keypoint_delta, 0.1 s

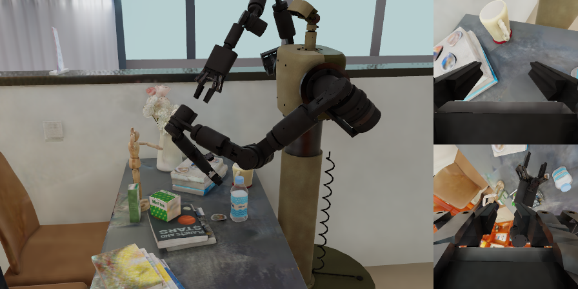R -55 374 1543, -46 82 -35, 83 26 -49, 31. L -13 687 1513, 39 74 55, 58 26 -77, 76. Camera 791, 0 34 94, 100 0 0

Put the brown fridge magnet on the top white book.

R498496497497501504504503499 L495501493503501500504491508
